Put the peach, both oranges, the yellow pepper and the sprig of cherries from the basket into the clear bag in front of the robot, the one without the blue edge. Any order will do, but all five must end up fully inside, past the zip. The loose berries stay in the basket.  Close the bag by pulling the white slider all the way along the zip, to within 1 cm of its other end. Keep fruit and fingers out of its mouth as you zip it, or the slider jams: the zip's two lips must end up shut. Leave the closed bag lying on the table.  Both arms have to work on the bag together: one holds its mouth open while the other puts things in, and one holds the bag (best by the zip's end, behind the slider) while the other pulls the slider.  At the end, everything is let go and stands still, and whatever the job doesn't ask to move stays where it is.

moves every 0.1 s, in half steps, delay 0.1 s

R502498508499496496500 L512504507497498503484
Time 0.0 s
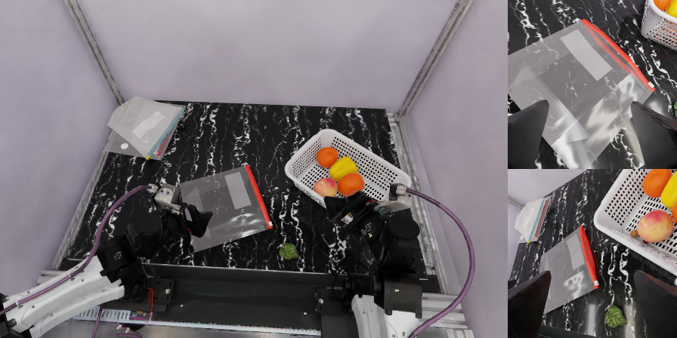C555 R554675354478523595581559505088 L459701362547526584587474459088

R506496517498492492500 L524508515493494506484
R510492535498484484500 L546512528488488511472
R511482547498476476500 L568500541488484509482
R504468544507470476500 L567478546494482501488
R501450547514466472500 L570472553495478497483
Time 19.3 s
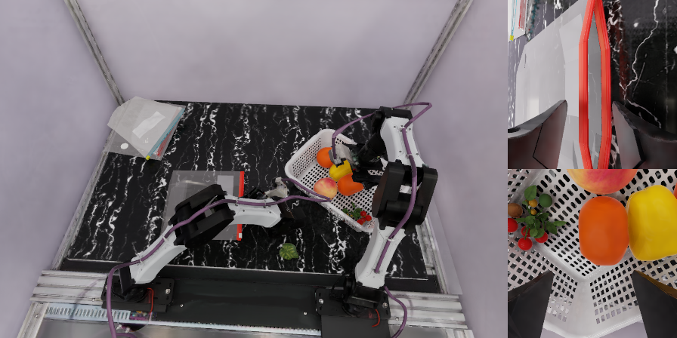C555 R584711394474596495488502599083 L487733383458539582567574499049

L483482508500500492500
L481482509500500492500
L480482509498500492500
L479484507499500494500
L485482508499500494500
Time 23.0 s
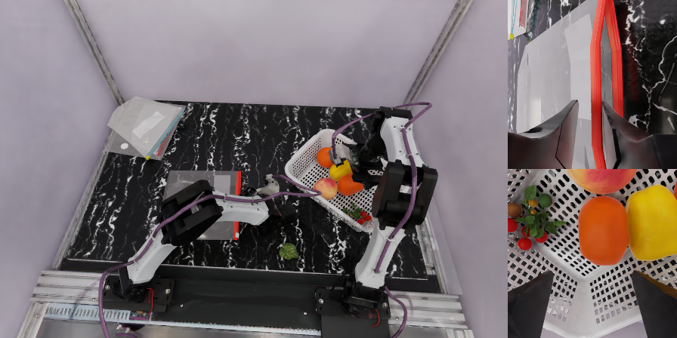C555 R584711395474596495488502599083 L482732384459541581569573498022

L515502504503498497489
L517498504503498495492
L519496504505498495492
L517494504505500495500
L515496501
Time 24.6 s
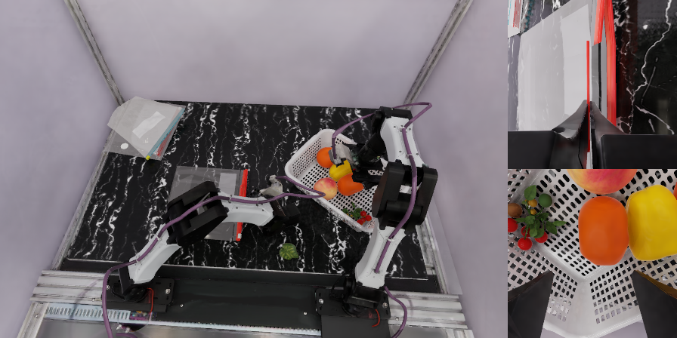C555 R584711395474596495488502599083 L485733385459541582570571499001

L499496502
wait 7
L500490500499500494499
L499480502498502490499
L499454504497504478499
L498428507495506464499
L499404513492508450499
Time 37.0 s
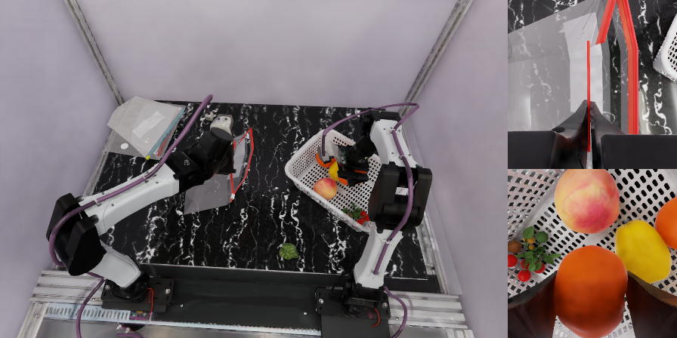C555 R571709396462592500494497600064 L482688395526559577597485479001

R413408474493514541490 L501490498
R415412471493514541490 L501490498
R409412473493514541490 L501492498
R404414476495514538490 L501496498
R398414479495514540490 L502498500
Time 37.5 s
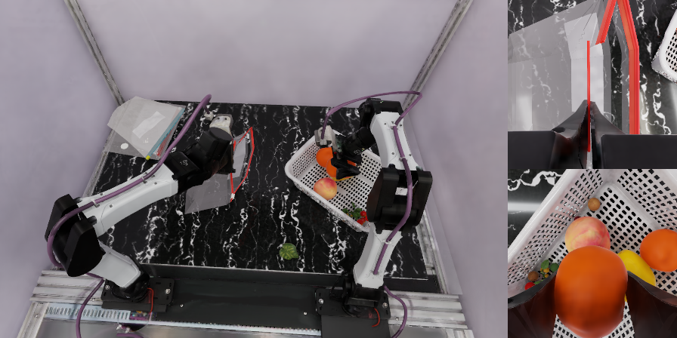C555 R560699396445584501500499600064 L482687395527558577596484478001

R394416480495514540490
R393418485497514540490
R394420487497516538490
R417432489499512531490
R419432495501512531490
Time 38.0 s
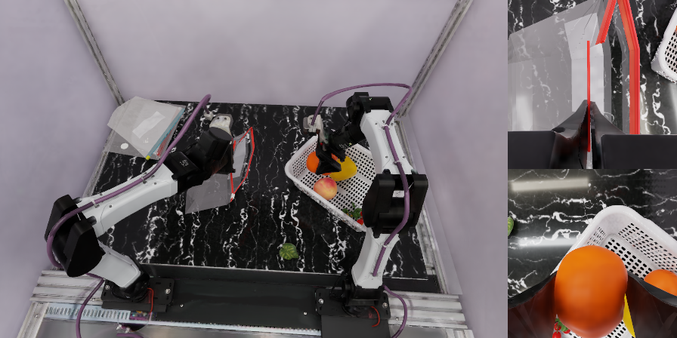C555 R543690394431572502506503600064 L482687395527558577596484478001

R417432497502514533490
R405430500503514536490
R419438495501510531490
R419440495502510533490
R417440497500512533490
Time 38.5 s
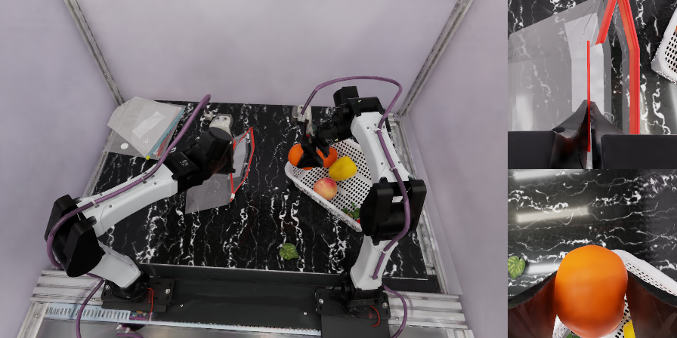C555 R528681395420560507512504599064 L482687395527558577596484478001

R407438498499512537490
R421442496501508531490
R418442503504508532490
R415448506504510534490
R409452506502510534490
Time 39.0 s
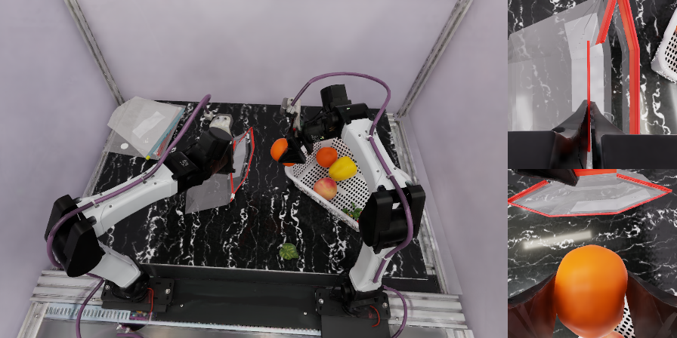C555 R515677395413548511518509598064 L482687395527558577596484478001

R400458510505508536490
R396458521508508535490
R411464522509508531490
R422476519509508529490
R433492520508510525490
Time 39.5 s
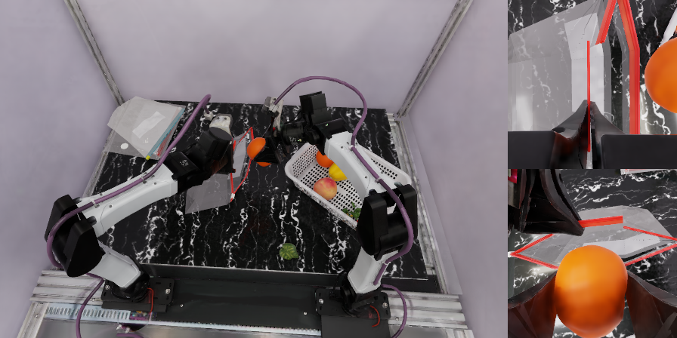C555 R499676396408536513519514597064 L482687395527558577596484478001

R452526514502508518490
R465548508501508514490
R476566504498506511490 L500504500501500504499
R481584498496504507490 L500506502
R484564502497504505490 L500506502501500506499
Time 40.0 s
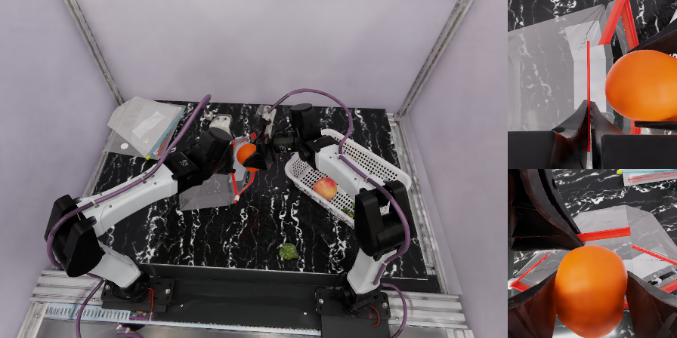C555 R493685396405529514520518596064 L482687395527558577596484478001

R477560499499502506490 L499518502503500512499
R471558499501502506490 L499528502504498517499
R475546500503502505490 L499528502504498517499
R469558499501502504490 L499536502505500521499
R463560501501504504490 L497542503506500525499
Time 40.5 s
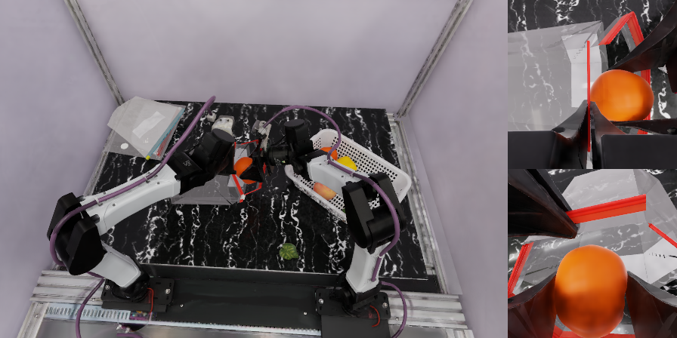C555 R489699394405529511518523595064 L482689395524559577597488478001

R469546501503504505490 L495536503507500521499
R467554500501504504490 L494544501506500525499
R467552502501506504490 L492550500506498525499
R468546504503506505490 L494544501508498523499
R471544501501506504490 L496542499507498521499
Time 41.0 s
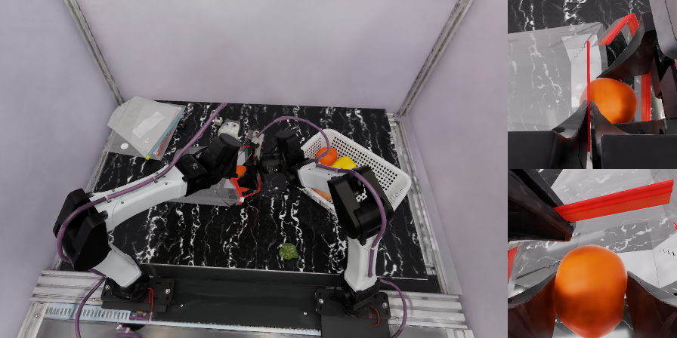C555 R484711394405528510518526595064 L482695395518560578598500478001

R482524500501506504490 L496528499506498515499
R490512502502506501490 L496518501506498509499
R496506501502506501518 L496514501505498505499
R496506499502506501518 L498514500503500505499
R496506499502504501517 L498514499503500505499
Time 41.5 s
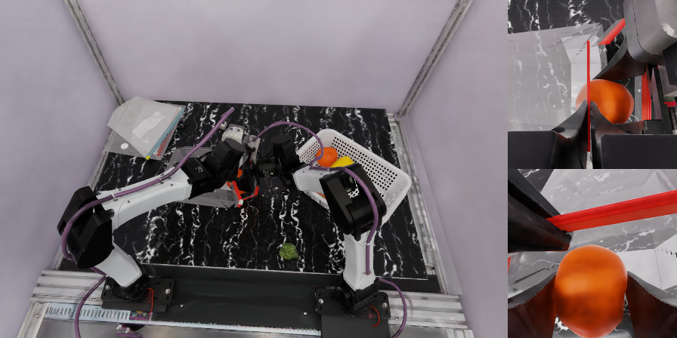C555 R482713394404527511518526595078 L481696395516559579597504478001

R496506499 L498514499503500505499
R496502499 L495516497502500508499
L497512497501500506499
L498506499
R502498501 L498504500
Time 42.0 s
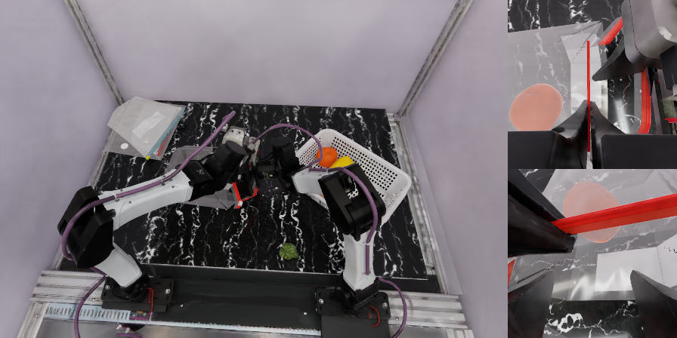C555 R481714394404527512519525595080 L481698395515558580597506478001

R508496500 L498504500
R529488493 L498502500
R549476488
R570458485 L500496498497500497499
R586438483502498500500 L498490500498498492499
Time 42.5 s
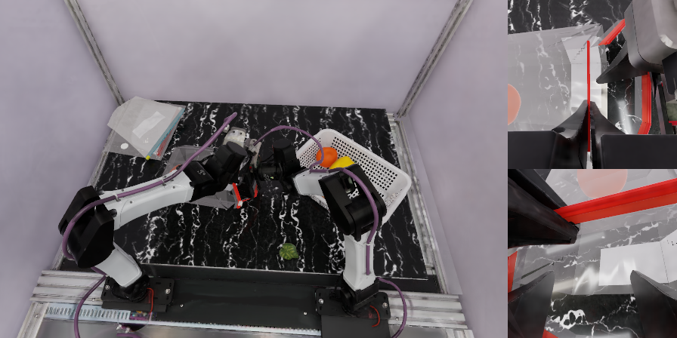C555 R485715392405528513520526594080 L481698395514558580597508477001

R580438483 L498486500498498490499
R574438476503492495500 L498478500497498486499
R571442469502488491500 L500472500496498483499
R574442464501484487500 L501464498495498479499
R578432467503482485500 L501456498494498475499
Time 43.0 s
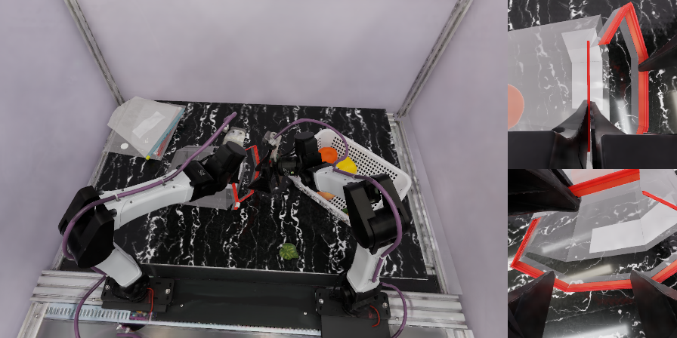C555 R499706391406531514522525594080 L481698395515559580597506478001

R584422474506482484500 L503446495493500473499
R579426471506480484500 L505438497495500470499
R585450467505476478500 L510430498496502468499
R591470466504472472500 L512430497496502468499
R574484466501474477500 L511438495497502472499
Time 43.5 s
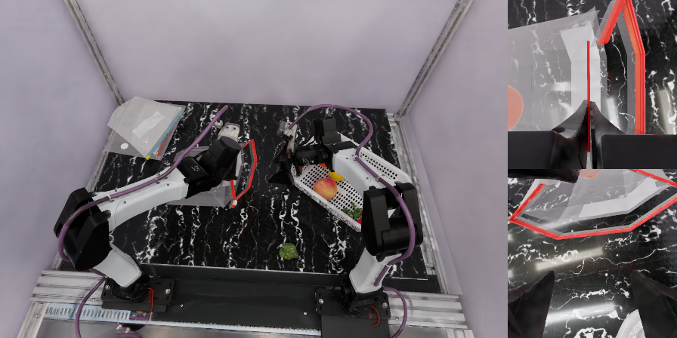C555 R515695393410542511519515597080 L481695395519560578598497479001

R578508467497474472500 L509444494498502474499
R585526467496474466500 L509448494499502478499
R574518474499476469500 L507452494499502480499
R581512478502476467505 L505454497500502482499
R589512478502476465505 L505456497500500484499
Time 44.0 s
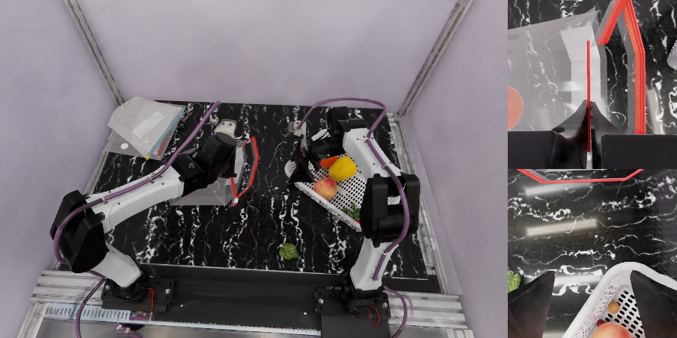C555 R527698393418557504511510599081 L481693395522560577597492478001

R578506481501478471500 L505456497500500484499
R585510484501478469500 L505456497500500484499
R588512481500476467500 L506456499501500485499
R576506482501478471500 L506458499501500487499
R581510485501478471500 L504472499502502491499
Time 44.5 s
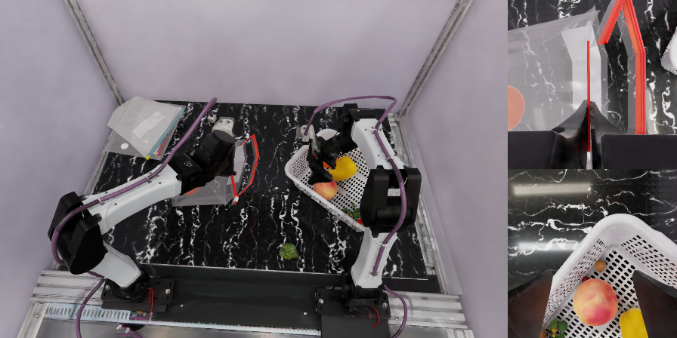C555 R543703396432574499502503600085 L482688395525558577597486479001

R585514484501478469500 L501494498
R577512486500480473500 L500508498
R572518485497484478500 L500514498
R562518483496486484500 L500514498
R553518483495488489500 L498512499
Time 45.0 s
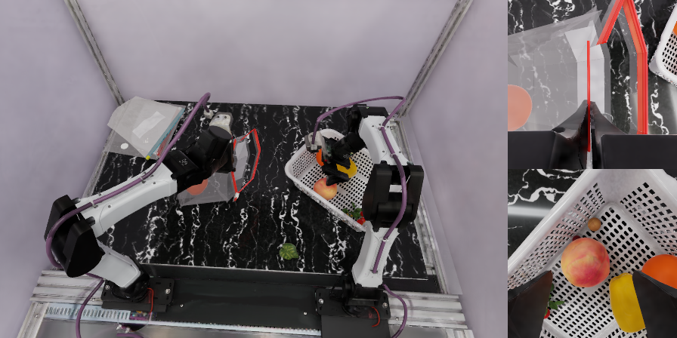C555 R556708397446584497494499600085 L482686395527557577596484478001

R545516483494490493500 L498512500
R537516481495490495500 L498512500
R524510480493492498500 L498512499
R520510479494492499500 L498512500
R515510478492494502500 L498510500
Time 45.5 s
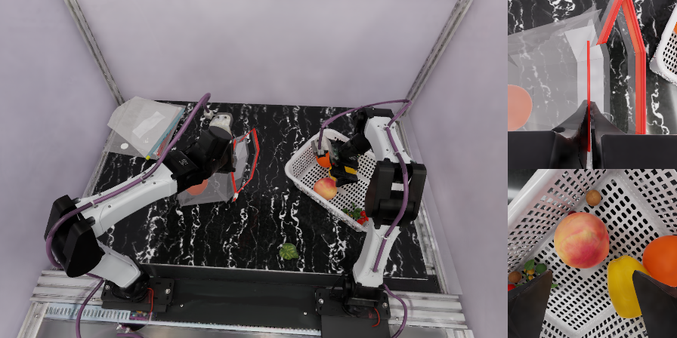C555 R562711398451587497490498600085 L482686395527558577596484478001

R517512477492496502500 L500504502
R517512477490496502500
R517512477492496502500
R513510478492496502500
R511506477492496502500
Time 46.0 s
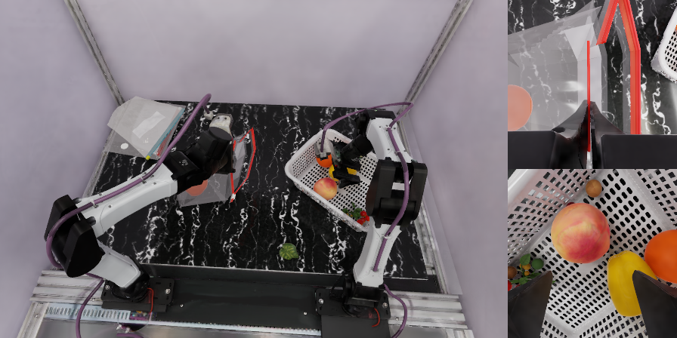C555 R565714398452587497490498599085 L482687395527558577596484478001

R507500478490496502500
R503498477491496504500
R503498477491496504500
R503496477491498504500
R503494477491498504500
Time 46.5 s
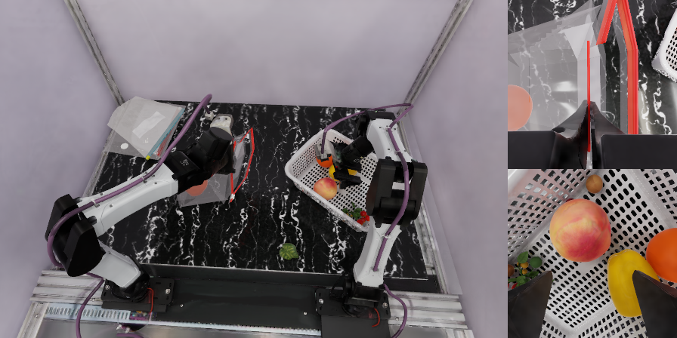C555 R566715398452588497489498599085 L482687395527558577596485478001

R500494475491498504500
R497494478491498504500
R496496483493498504500
R495496489
R495496497
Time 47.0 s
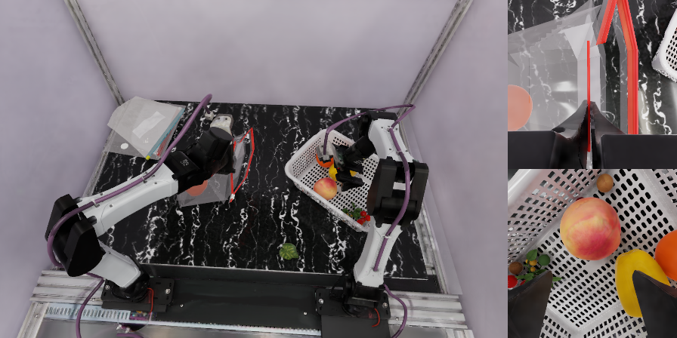C555 R566715395452587493487501599085 L482687395527558577596485478001

R496496501
R497496505
R498496507
R498498507
R499498506
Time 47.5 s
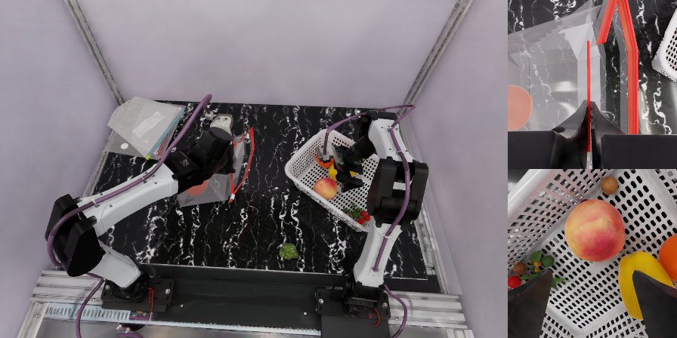C555 R566714394451587492487502599085 L482687395527558577596485478001

R499498504
R499498504
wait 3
R497510503
R492522502
R484546500
R476572495
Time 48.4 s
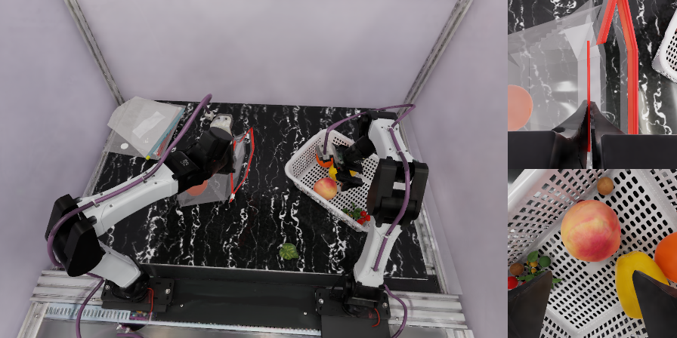C555 R566715396451587493487501599085 L482687395527558577596485478001

R467580491
R465576498
R466562504
R472556503
R475548500
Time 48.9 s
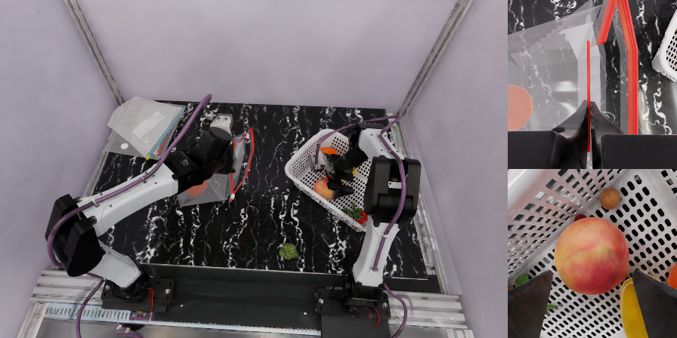C555 R561727395451587492487501599085 L482687395527558577596485478001

R477542497
R482532494
R486524493
R490518492
R491516490
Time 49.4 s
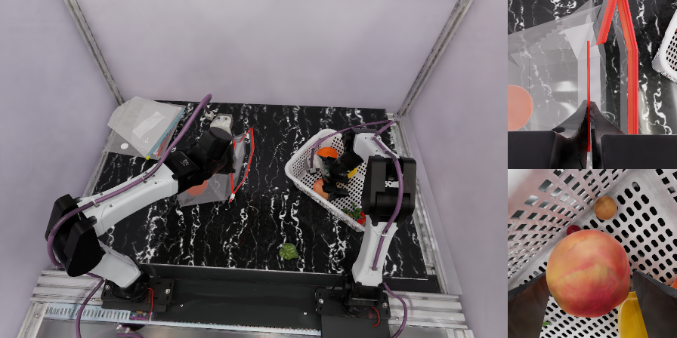C555 R559731396451587494487500599085 L482687395527558577596485478001

R491516488498502499460
R490516486496502499460
R491514488496502499460
R492514485496500499460
R492514485496498499460
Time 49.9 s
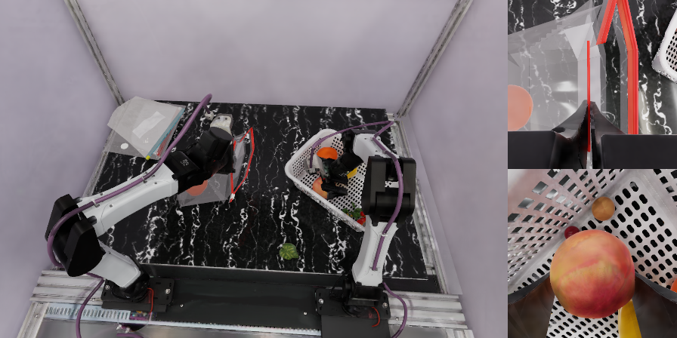C555 R559731396451587495489500599074 L482687395527558577596485478001

R492514485496498499460
R492514485
R492514485
R494504485
R496492484
R501468485
R505446488
R508436490
R509430494
R509444496
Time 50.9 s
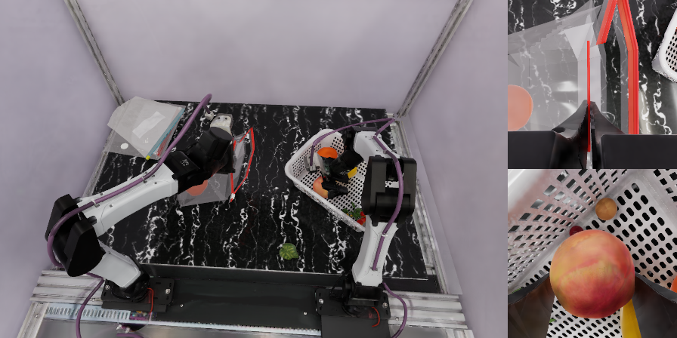C555 R559727395451587492489502599074 L482687395527558577596485478001

R509456494
R509462496
R509464502508498498490
R507464504508498500490
R508464506510498500490
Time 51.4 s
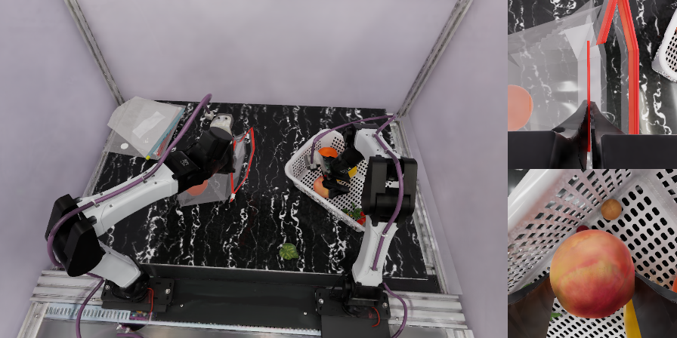C555 R559726394450586490489505599074 L482687395527558577596485478001

R506466507510498500490
R505476505508498498490
R505490503
R502504500
R502510500
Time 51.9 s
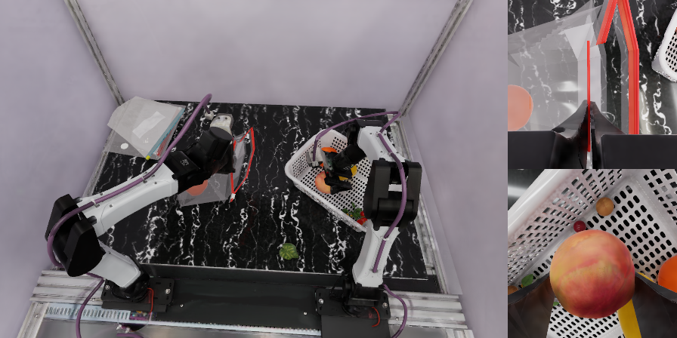C555 R559720395451587494488500599074 L482687395527558577596485478001

R502510500
R502510500
R502510500
R502508500
R502508500
R502508500
R502508500
R502508500
R502508500
R502504500
hold
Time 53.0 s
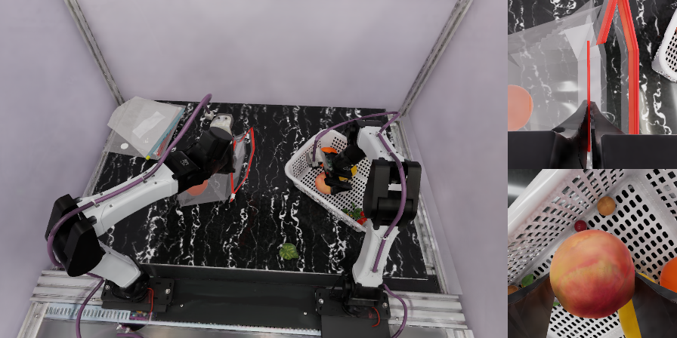C555 R560721394451587493488501599074 L482687395527558577596485478001

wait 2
R496488501499502506490 L500500500500498498499
R494476499498506511490 L500498500
R485446499499510523490
R475418498498514535490
R472420496498514535490
R463410492497514540490
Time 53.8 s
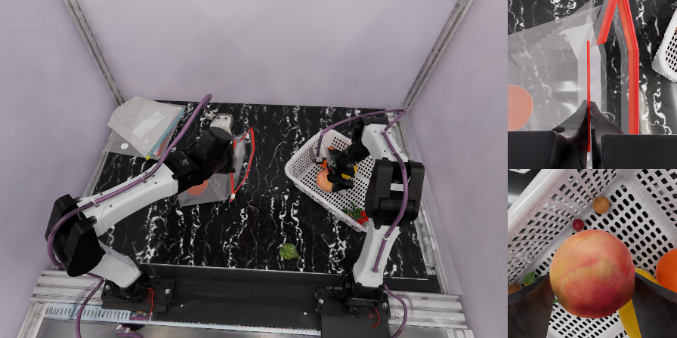C555 R560717396446584496492500600074 L482687395527558577596485478001

R454402487496516542490
R454404487497514540490
R439400488497516540490
R427398487499516539490
R421398488501516537490
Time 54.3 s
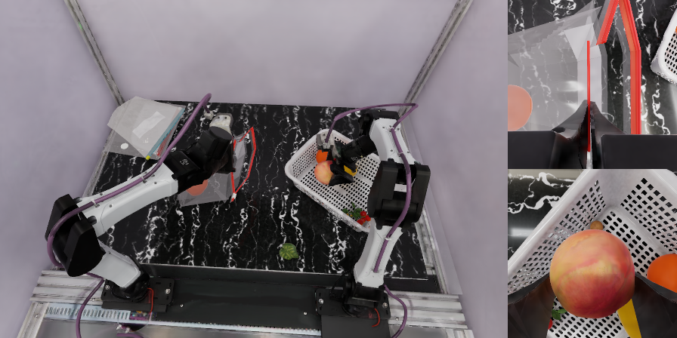C555 R556707395431573499499502600073 L482687395527557577596484479001

R409396491503514536490
R397400492503512536490
R389406494503512536490
R413424498503512530490
R415430496501512531490
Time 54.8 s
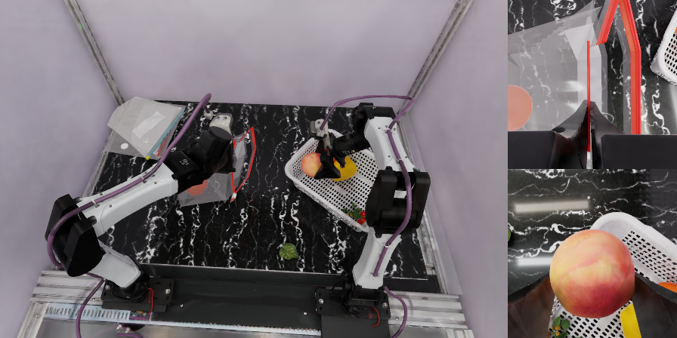C555 R542694394421562503506503600073 L482687395527557577596484479001

R415432496499512531490
R404428494500512533490
R417432495503508528490
R415428498505508530490
R416426500503510530490
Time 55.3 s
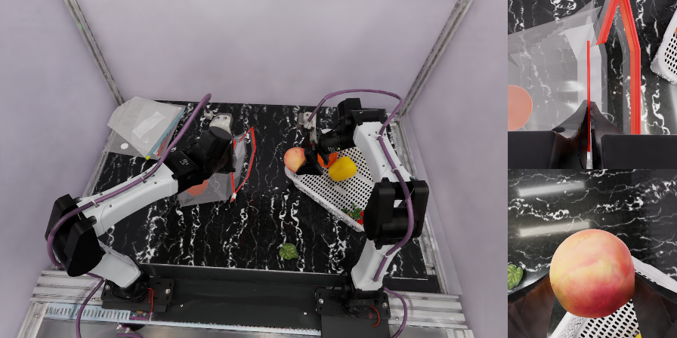C555 R528686394415552509513505599073 L482687395526558577596484479001

R405424498502510533490
R419430497505506530490
R416432502507506529490
R413438507507508529490
R405442508505506530490
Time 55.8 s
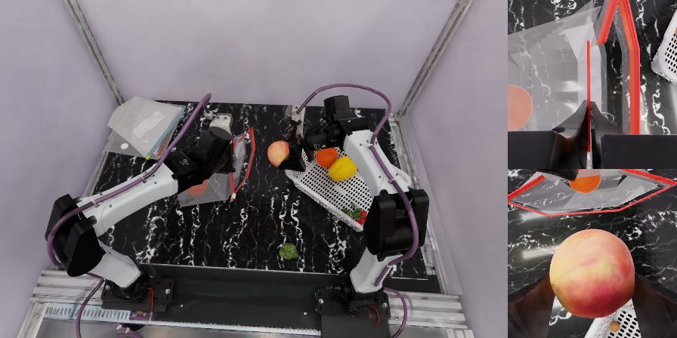C555 R516681394411544513519508598073 L482687395526558577596484479001

R398448512507506529490
R398454521511508528490
R417462522512510524490
R429480523511508520490
R442496524512508518490
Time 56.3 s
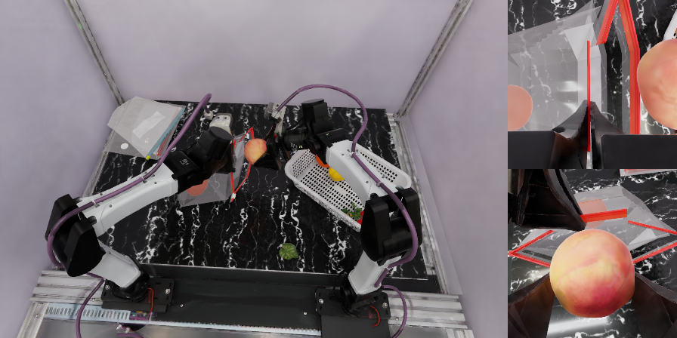C555 R498679395407533515520512597073 L482687395526558577596484479001

R458530522510506514490
R469560516509504510490
R478548511508504506490
R482550511510502506490 L502504501
R478548510514500507490 L502508501501500504499
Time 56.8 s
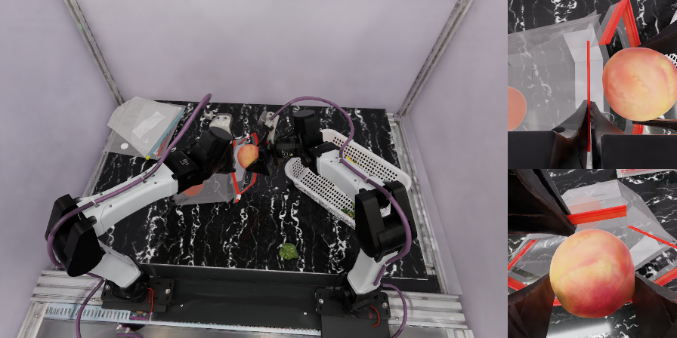C555 R495689397406531518523514596073 L482687395526558577596484479001

R479538507514500507490 L502510501
R471552507510500506490 L500522502503500512499
R462554511510500506490 L502532501504500516499
R464536511512500507490 L504528499503502514499
R457548510510500506490 L507534496504506517499
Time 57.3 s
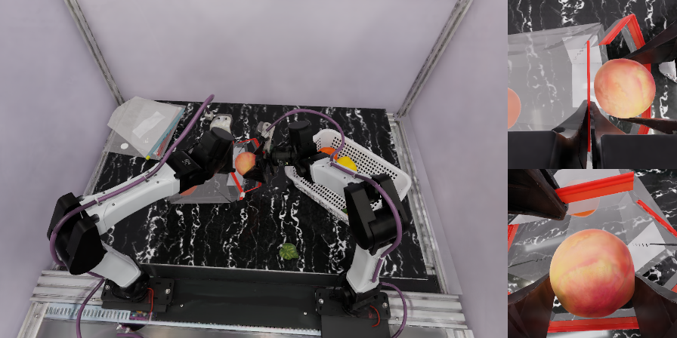C555 R491702398406529517522512597073 L480689396520559578598490482001

R453550511510502506490 L513538493504508517499
R460538512509502504490 L514532490503508514499
R457546510507504504490 L520536489503510514499
R458546512507504504490 L524534490505510513499
R461542516507504504490 L526530490505512511499
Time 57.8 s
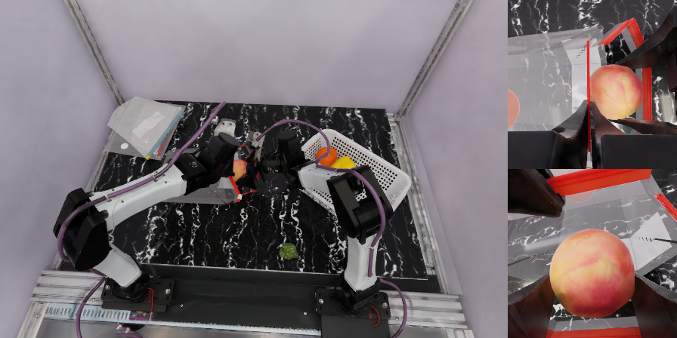C555 R485711398406529517521512597073 L477694397512559580599501484001

R466538512507504504490 L530530489504512507499
R476516512507504504490 L532518488502514501499
R484494512510506506490 L535506490502512493499
R488488511509504504515 L536502489502512491499
R488488509509504504515 L538504487502514491499
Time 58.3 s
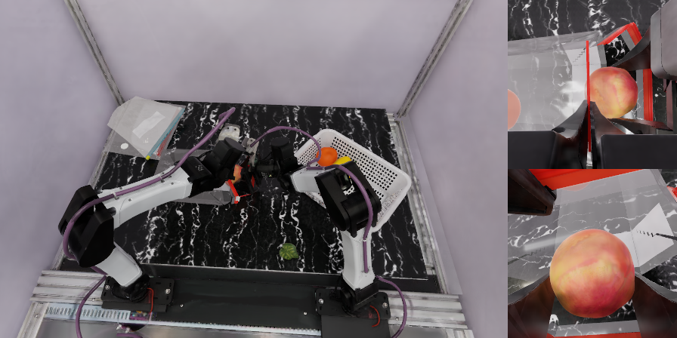C555 R482718399406529517521512597073 L476697397506559581598510485001

R489490507507502504514 L538504487500514492499
R492490508507504504500 L537504485500514492499
R494492510509504504500 L536502485500514492499
R494494510507502502500 L534502486498512492499
R498498507 L528504487496512493498
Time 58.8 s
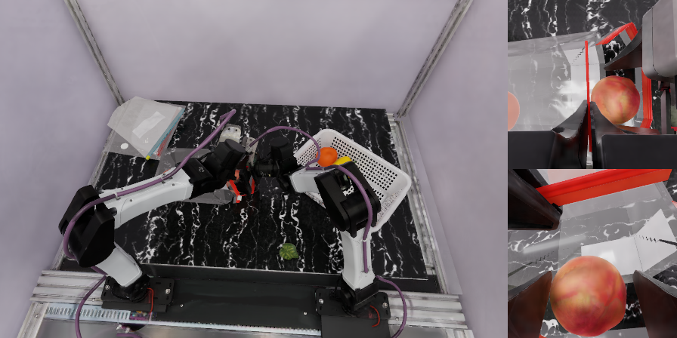C555 R480716399405527517521511597086 L478698397508557582598510484002

R503498505 L522500489496510493498
R510498506 L510504491495506497498
R529488499 L505504495495504497498
R550478494 L503502495495504497498
R573464488 L503498495494504493498
